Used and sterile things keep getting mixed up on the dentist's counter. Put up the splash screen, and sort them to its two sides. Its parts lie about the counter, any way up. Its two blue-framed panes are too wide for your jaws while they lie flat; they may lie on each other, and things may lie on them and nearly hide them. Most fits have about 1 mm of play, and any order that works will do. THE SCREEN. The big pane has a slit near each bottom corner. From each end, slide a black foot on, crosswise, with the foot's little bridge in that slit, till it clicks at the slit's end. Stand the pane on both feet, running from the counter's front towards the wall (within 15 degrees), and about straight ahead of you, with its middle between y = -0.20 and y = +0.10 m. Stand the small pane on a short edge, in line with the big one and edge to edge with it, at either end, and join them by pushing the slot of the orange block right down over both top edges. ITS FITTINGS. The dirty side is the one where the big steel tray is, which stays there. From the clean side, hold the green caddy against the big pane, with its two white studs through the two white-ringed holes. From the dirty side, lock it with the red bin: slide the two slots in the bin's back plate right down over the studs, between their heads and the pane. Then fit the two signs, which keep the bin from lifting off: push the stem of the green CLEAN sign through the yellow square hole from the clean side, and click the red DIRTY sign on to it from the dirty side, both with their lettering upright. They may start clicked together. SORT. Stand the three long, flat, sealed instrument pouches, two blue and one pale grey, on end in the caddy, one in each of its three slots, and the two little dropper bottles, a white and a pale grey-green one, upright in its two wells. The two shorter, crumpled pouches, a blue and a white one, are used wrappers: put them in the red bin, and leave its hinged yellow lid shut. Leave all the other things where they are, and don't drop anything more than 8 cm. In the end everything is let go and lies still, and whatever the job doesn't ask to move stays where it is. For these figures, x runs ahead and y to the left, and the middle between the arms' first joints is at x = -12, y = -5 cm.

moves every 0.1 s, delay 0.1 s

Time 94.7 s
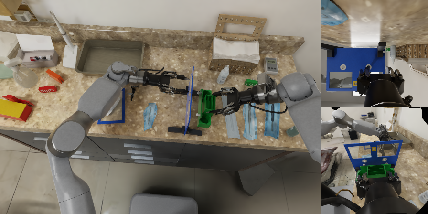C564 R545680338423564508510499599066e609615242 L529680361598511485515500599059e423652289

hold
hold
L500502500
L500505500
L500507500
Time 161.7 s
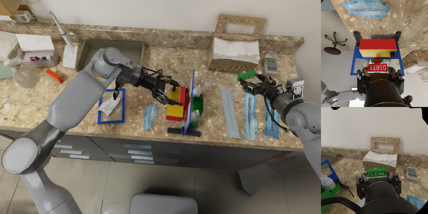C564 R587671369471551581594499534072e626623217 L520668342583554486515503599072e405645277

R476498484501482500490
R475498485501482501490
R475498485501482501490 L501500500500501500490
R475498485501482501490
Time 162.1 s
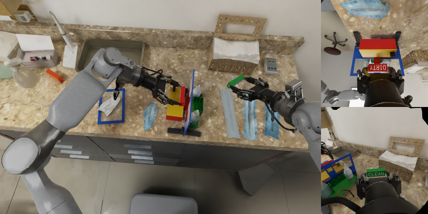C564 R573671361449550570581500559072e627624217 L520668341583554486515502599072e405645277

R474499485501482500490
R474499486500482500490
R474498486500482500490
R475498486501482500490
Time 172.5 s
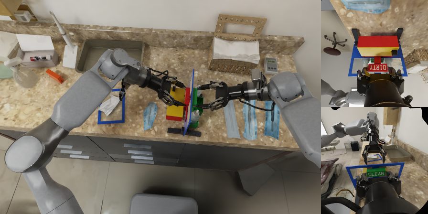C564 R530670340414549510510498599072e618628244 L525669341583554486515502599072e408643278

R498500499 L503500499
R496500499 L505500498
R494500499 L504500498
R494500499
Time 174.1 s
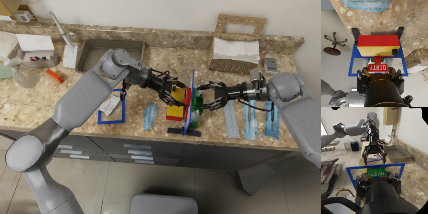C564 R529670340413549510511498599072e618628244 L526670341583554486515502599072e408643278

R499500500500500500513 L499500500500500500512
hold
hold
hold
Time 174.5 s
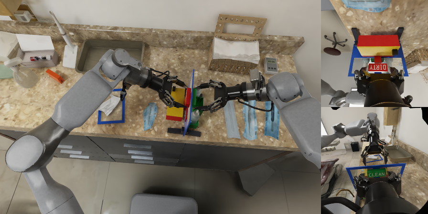C564 R529670340413549510510498599085e618628243 L526669341583554486515502599084e408643278

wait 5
R513494499 L487492502
R525487497 L474485504
R531486500502500499500 L470487515501498501485
R530490500505499498500 L473495521501498502485
R526496500509497496500 L476504525501499504470
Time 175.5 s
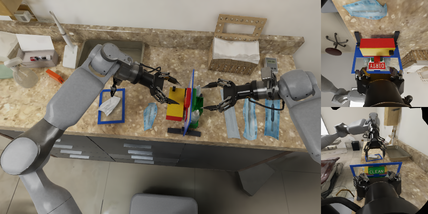C564 R537666338414550509509496600085e619628241 L517666343582555486516503599077e407642277

R526500500511496494500 L478507529501499504478
R524503499512495493500 L480508529501499504469
R524504499513495493500 L481511528500499504479
R523504499512495493500 L494514518500499502484
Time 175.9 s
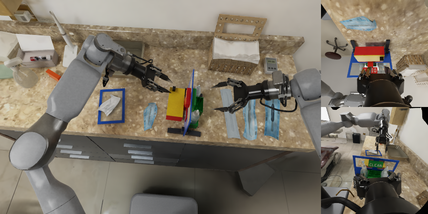C564 R547667338419557512501480598085e621628238 L508668353579560486516502599042e411641280

R523504498512495492500 L505517510500499501494
R523505499512495492500 L511517502
R523505498511495492500 L514516499
R522507497509495491500 L514513498
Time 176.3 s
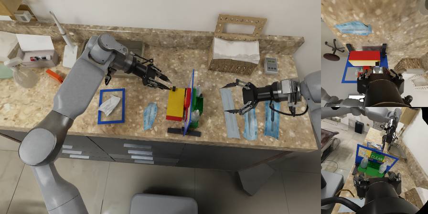C564 R556669337425564517489463592085e623628235 L510674357578561487515502599031e415643282

R522506497508495490500 L514511497e504497501
R522508498507496489500 L509506498e503495500
R523508498506496489500 L503503499
R522509497504496488494 L501499501501500500477
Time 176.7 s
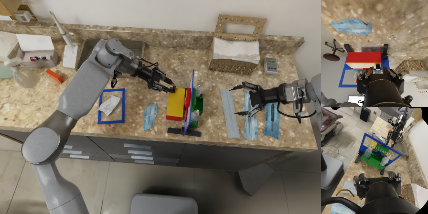C564 R566673336435573520476456587085e623626232 L514678356578561486515503599031e416643283

R523510497503497486494 L501499501500500500477
R520509498503497486493e491484495 L501499500500500500484
R517509498504496487500e490483495 L501499500500500500493
R514510498505495487500 L501496500503500500493
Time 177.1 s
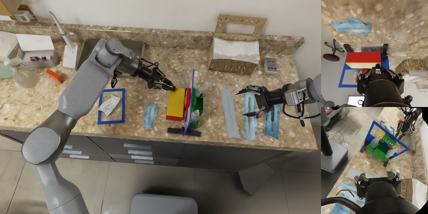C564 R575677336450584521464457583078e621623230 L514678356578561487515503599016e415642282

R512509497505494488500 L501493499506500499493
R508508497506493489500 L501488498511500499490
R507507497506492489500 L501485497514500499490e482489485
R506507497507492490495 L501482495517501498490
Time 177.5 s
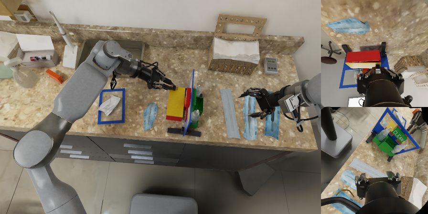C564 R581681335464590525449459575077e620619227 L514675355579561493515492599016e411641279

R506507498508492490495 L500480493519501498490
R504507496508491491495 L500480491520501498490
R502506496507490491500 L500480489520501498490
R503507497508490492500 L500481488520501498490
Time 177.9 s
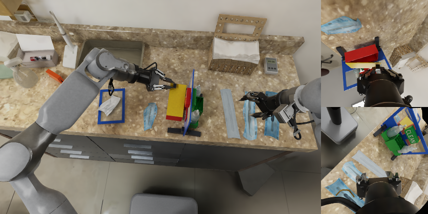C564 R584684335475591532434460563072e622619223 L514667353581558509515465593016e401638271

R502506498508490492500 L500482487520501498490
R501506497508490492500 L499483485520500498490
R499505498509490492500e515519491 L499484484520500498490
R499506497508490492500e516522492 L499485482520501498490
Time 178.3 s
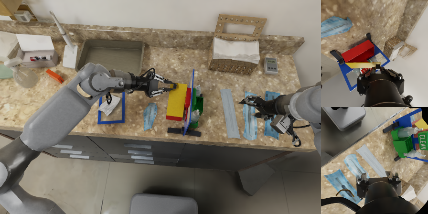C564 R586686335482590540421463548072e625622219 L513660348583550524514440579016e391639262

R497507497507489492500 L499486482520501498490
R497507497507489492495 L499488481520501498490
R498507497507490492495 L499488480520501498490e481518481
R496507498506490491495 L499490479519501498490e482520482
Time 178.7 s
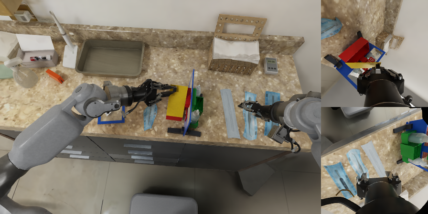C564 R587688335487587548410470532069e630629216 L513654341585539536512419558016e383643253

R494507498506489491500 L498492479519501498490
R493508498505489491500 L498494478519501498490
R493509497503490490500 L498495478519501498490
R489509497501490489500 L498497478519501498490
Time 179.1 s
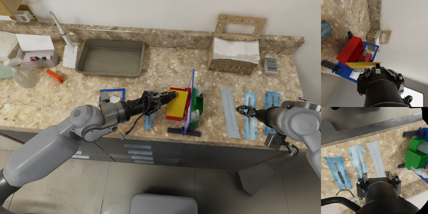C564 R586690335492584553404479518066e632632215 L512651333586526544510407536016e377649247

R487509498499490490500 L498499480517501498490
R489507498499493493500 L499501486511500498490
R492506499499495495500 L499502489508500499490
R492505499499495495500e487479502 L499502490508501499490
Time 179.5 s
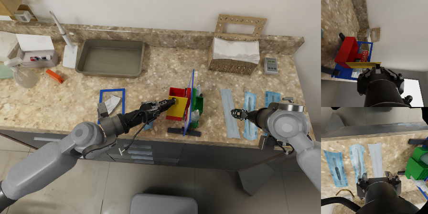C564 R582693335497585552400493505066e630629218 L511650326587511548507401511016e372655240

R494504499499496494500 L499502491508501499490
R495504499499497495500 L499502492507500499490
R495505499499496496500 L499502492506500499490
R497504499499498497500e490486499 L499502492506500499490
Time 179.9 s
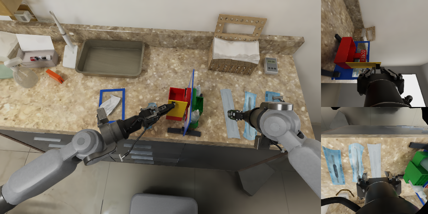C564 R580695335500586552400500499066e625623219 L510650322587504549505400500016e371655236

R501501498 L500503492507500500490
L499503494505500501490
L498504498
Re497494497
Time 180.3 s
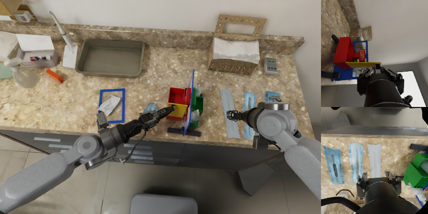C564 R579695335501586551400503498066e623620219 L510651320587500549504400493016e374639231

Re497494497 L500501500500500501515
L500501500500500501515
L500501500500500500512
hold
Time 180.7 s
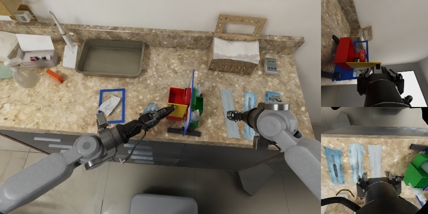C564 R580695335501586551400503498066e623619219 L510651320587500549504400493028e374638231

hold
hold
hold
hold
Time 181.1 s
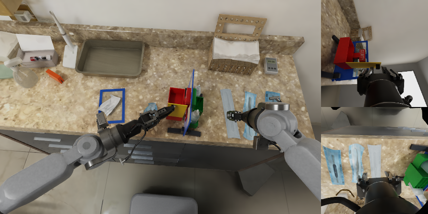C564 R579695335501586551400502498066e622619219 L510651320587500549504400493029e374638231

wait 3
R499510506
R499519511
R499521510
R500510507
R500508506e491490503
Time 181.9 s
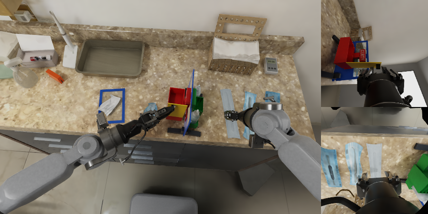C564 R579702338501586551400503498066e622619223 L510651320587500549504400493029e374638231

R500509507e489488503
R503509505
R503505504
R502505503
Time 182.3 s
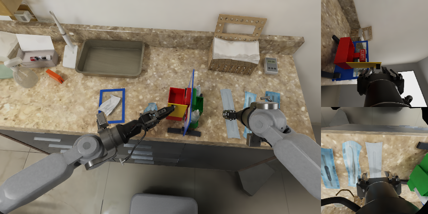C564 R579705340501586551400503497066e619616225 L510651320587500549504400493029e374638231

R501506504e491490502
R500507504e488487502
R503505504
R503504504
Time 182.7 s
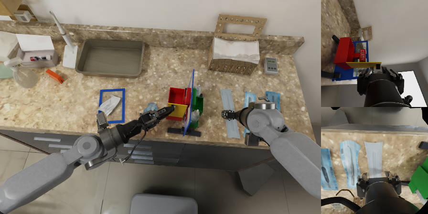C564 R578707341501586551400502497066e616614226 L510651320587500549504400493029e374638231

R502503502
Re496495499
Re496495499
hold
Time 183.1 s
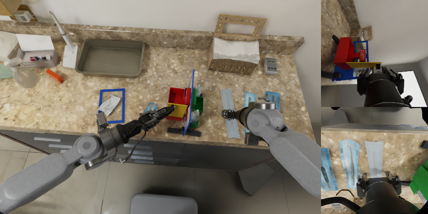C564 R579708342501586551400503497066e615613226 L510651320587500549504400493029e374638231

hold
R501500500500500501490
R500499500500500501490
R500500500500500500460e494494499
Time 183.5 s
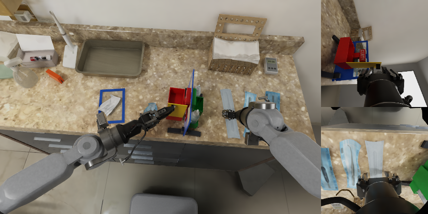C564 R579708342501586551400502498061e615613226 L510651320587500549504400493029e374638231

R500500500500499500460e494493499
R500501499500499500460
R500501499500500500460
R500500499500500500460
